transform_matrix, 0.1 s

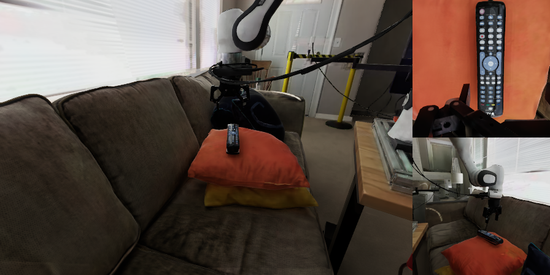R 567 93 320, -8 -1 -100, 89 44 -7, 84. Camera 215 787 537, 51 -77 -39, -83 -56 1
matrix: -0.441 0.894 -0.076 0.567 0.897 0.442 -0.015 0.093 0.020 -0.075 -0.997 0.320; gripper: 0.084

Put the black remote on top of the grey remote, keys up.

matrix: -0.442 0.892 -0.093 0.554 0.897 0.442 -0.019 0.090 0.024 -0.092 -0.995 0.325
